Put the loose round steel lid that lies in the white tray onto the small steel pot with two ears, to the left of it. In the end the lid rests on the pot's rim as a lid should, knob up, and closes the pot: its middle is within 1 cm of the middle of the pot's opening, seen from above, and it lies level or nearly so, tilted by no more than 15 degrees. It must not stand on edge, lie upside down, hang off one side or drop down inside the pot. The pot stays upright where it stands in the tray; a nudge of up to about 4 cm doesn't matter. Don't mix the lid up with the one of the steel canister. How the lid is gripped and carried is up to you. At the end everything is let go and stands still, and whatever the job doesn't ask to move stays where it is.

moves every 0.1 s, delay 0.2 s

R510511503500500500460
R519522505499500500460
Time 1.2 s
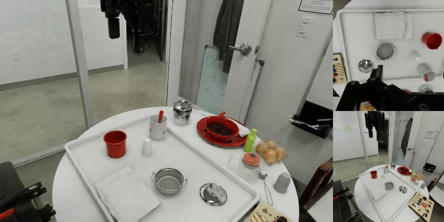C530 R483530353496599514437486577089e396441268

R528532507499500500460
R534538508498500500464
R537540509498499500473
R531530507498499500482
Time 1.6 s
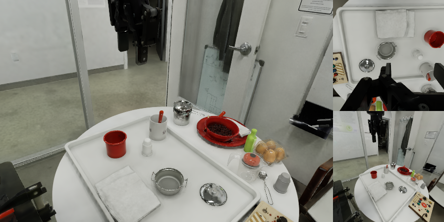C530 R487536354496599514438487577062e399440271

R533528508498499499492
R534527509
R537530510
R531525507
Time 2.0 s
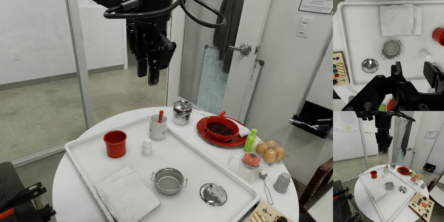C530 R494547356496599512438488578039e409439279

R532527508499499500500
R533529509
R536533511499499500500
R530527510
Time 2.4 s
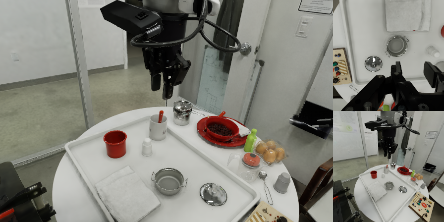C530 R502555358498599510438490578040e417439287

R531530511
R532531511500499500500
R535534511
R530528509
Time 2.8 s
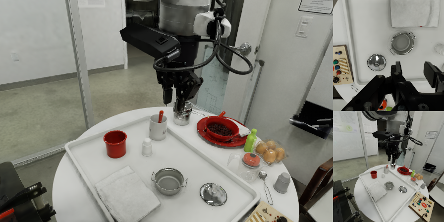C530 R509564360498600508438492578040e425441295

R531530510499499500500
R532532510
R534536512
R529530510
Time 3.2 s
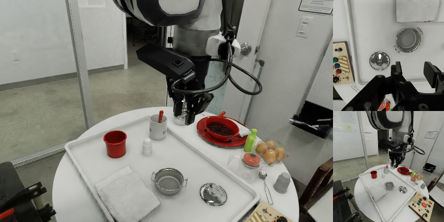C530 R516574361498600507437493578040e434445302

R530532509500500500500
R531534510
R533537511500500500500
R528530510
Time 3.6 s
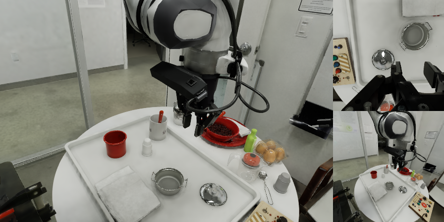C530 R523584363498600506438494578040e442451309

R528533511500499500500
R528535512
R530539513500499499500
R525533511
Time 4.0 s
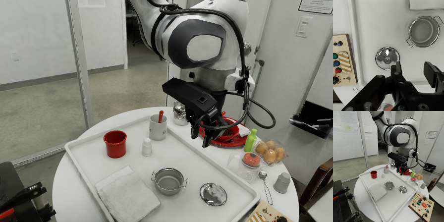C530 R529593364498600504438496578040e449458315

R525535511
R525537512
R527541512501500500500
R524534511
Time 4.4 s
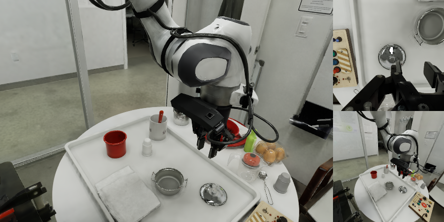C530 R535604366499600502437498578040e455466320

R523537511
R523539512501499499500
R523543512
R520535511
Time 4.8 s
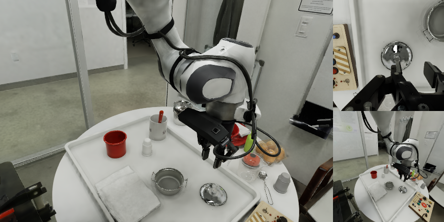C530 R540615367499600500438499578040e461474324

R518538510501500500500
R517537509
R516535509
R515533509501500499500
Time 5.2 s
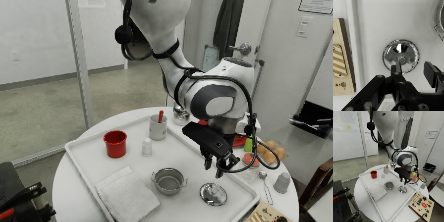C530 R544626368499600499437500578040e466484327

R513527509
R511522509
R509518508
R508514507
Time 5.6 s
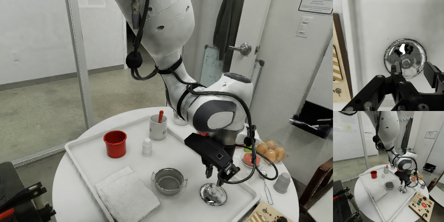C530 R546635368500600498437501578040e469492329

R507512507
R507511506
R506511506
R506511506
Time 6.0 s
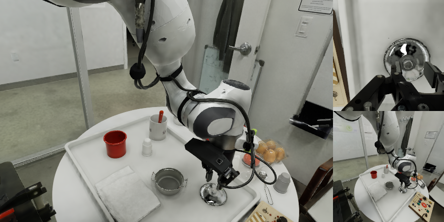C530 R547639369500600498436502577040e470496330

R505509505
R505506505
R505503505
R505501506
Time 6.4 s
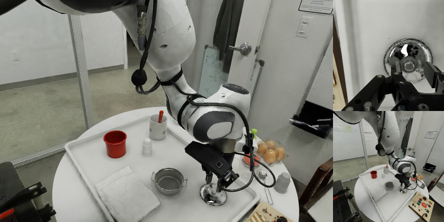C530 R547642369500600498436502577040e470499330

R505500506
R504500505
R502501502
hold
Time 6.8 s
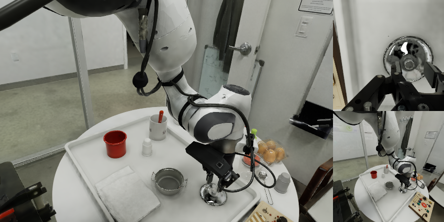C530 R548642370500600499437501578040e471499330

hold
hold
hold
hold
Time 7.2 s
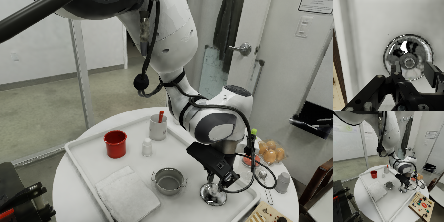C530 R548643370500600500438500578040e471500330

hold
R500504500
R500509500
R500512500
R500513501
R501513501
R501512501
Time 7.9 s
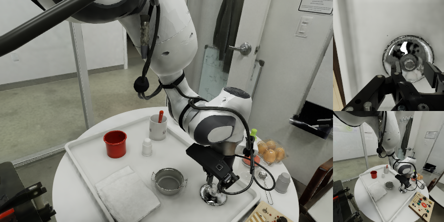C530 R548645370500600500438500578040e471501330

R502511501
R502509501
R502506501
R502503501
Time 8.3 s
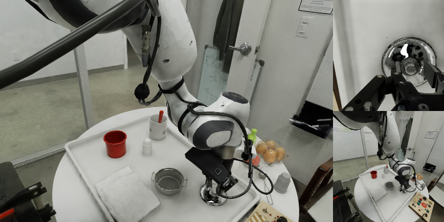C530 R548648370500600499437500578040e472504330

R501501501
hold
R500500500500500501460
R500501500500500501460
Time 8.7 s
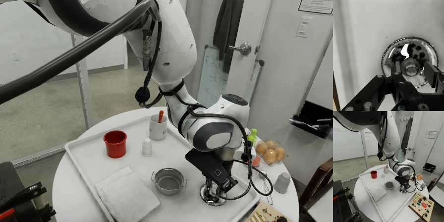C530 R548649371500600500437501578040e472505330

R500501499500500501463
R499501499500500501473
R499500499500500501482
R498500499500500501484
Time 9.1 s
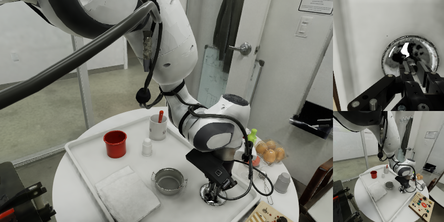C530 R549649371500600500438500578017e472506330

R498500499500500501484
R498500499500500501484
hold
hold
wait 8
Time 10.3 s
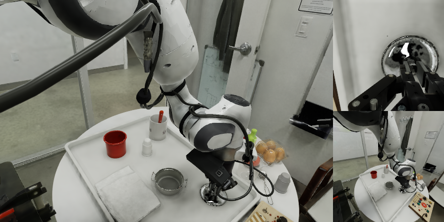C530 R549649371500600500437499578016e473505330

R499493500
R499485500
R494474501
R491463502
R480452504
R469445505
R457452506
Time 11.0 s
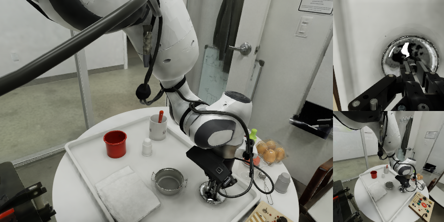C530 R548646371499600501437499578016e472502330

R449461506
R454472503499501498490
R455481502499502496490
R456486502500503495490
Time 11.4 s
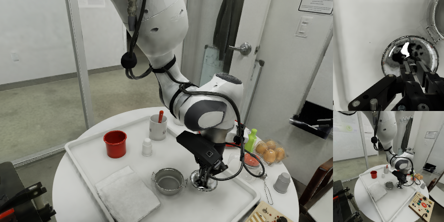C530 R537636374496600500436497576016e467491331

R462488502500504495490
R466490503500504495490
R472490504501503495490
R477490504501503495490
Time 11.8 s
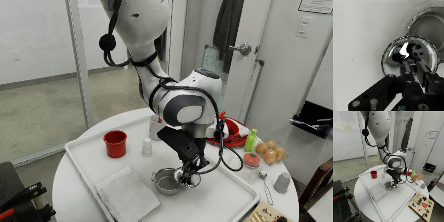C530 R524635376496600499435498576016e461485333

R481490503501503496490
R486490503501504496490
R490490503501504495490
R494491503502504495490
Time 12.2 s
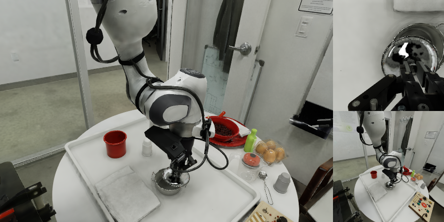C530 R515636377496600498435498576016e458482334

R495493503502503495490
R496495502502503495490
R497496503501503495490
R498496503501503495490
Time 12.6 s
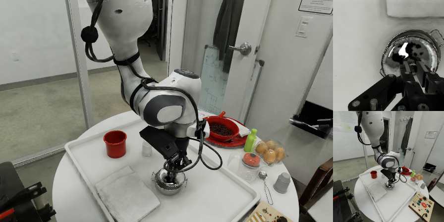C530 R512636377496600499435498576016e457482335

R500495504501503495490
R503494504501503495490
R504494503502504495490
R505493503502504495490
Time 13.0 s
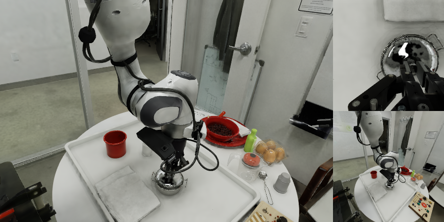C530 R510637377496600498435498576016e457482335

R503494502501503496490
R501494500
R501494499
R501495498
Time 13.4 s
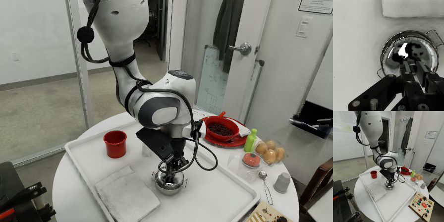C530 R511637378499600500437499578016e457482336

R502497498
R501499498
hold
hold
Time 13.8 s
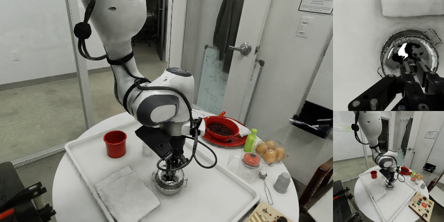C530 R511635378500600500438500578016e456480336

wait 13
R500505500
R499509500
R499511499
R499513500
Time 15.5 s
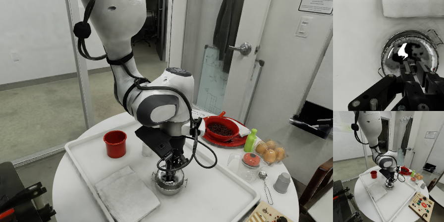C530 R511635378500600500437500578016e455480336

R500512501
R502512503
R503512505
R503510505
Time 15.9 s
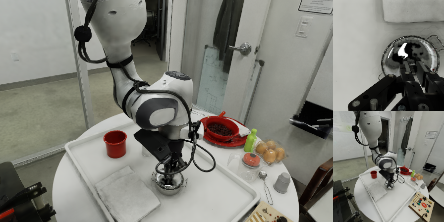C530 R510638376499600499437501578016e456482336

R503508506
R503506506
R503504506
R503505506
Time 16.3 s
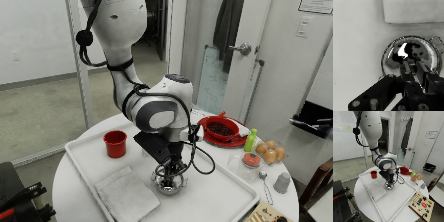C530 R510639376499600498437501578016e456483337

R503505505
R502504505
R501503504
R500502503
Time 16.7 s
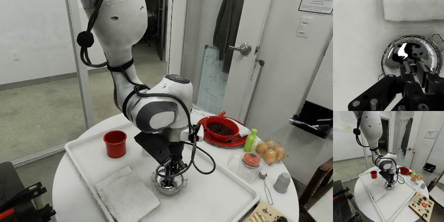C530 R511640377500600499437501578016e457484337

hold
hold
hold
hold
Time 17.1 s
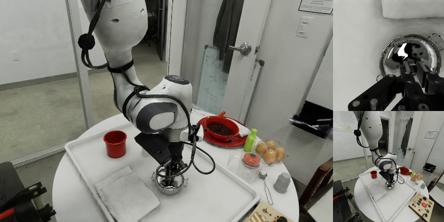C530 R511641378500600500437501578016e457484337

R499500499500500500514
R499500499500500500514
R499500499500500500514
R500500499500500500507
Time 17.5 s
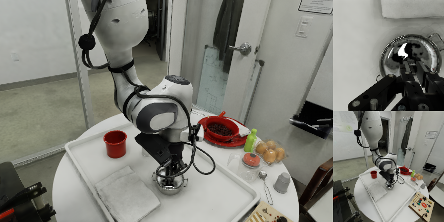C530 R511641378500600500437500578020e457484337

hold
hold
R500498500
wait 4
R500488500500500500520
R500478500500500500520
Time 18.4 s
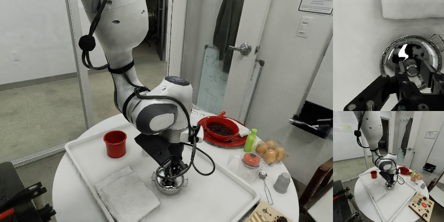C530 R511641377500600500437500578030e457484337

R499459500500500500537
R497442498500500501528
R494430494498500502538
R492423490497500502529
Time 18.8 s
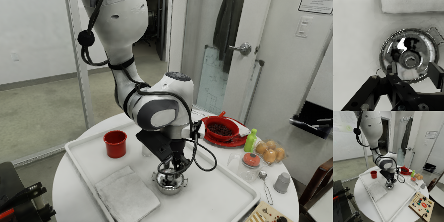C530 R512637379502600502437500578055e456481336

R490442488497499502520
R488463487497499502511
R487484486496499502500
R489496486495499501500
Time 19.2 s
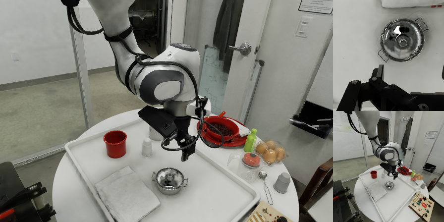C530 R514618381501600504438498578087e451470331

R492499488495499501500
R494498490496499501500
R496497493497500501500
R497496496
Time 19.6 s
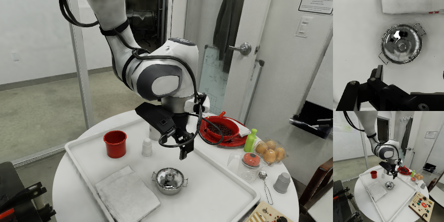C530 R512617379500600502437499578088e449467329

R499495498
R499496499
R499498500
hold
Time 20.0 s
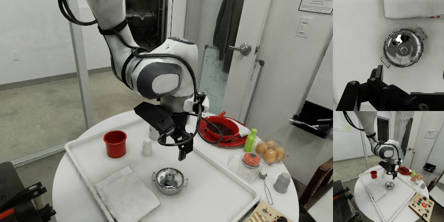C530 R511616377500600500437500578088e448467329

hold
hold
hold
hold
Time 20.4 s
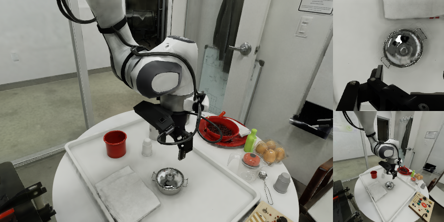C530 R510615377499600500437500578088e448466329

hold
hold
hold
hold
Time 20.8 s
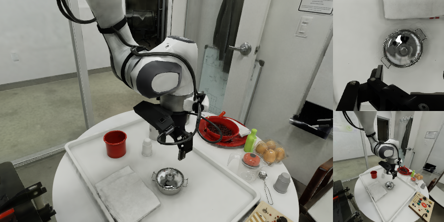C530 R510615377499600500437500578088e448466329

hold
hold
hold
hold
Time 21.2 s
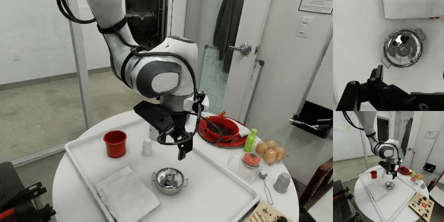C530 R510615377499600500437500578088e448466329

hold
hold
hold
hold
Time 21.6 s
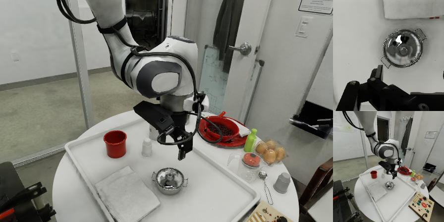C530 R510615377499600500437500578088e448466329

done
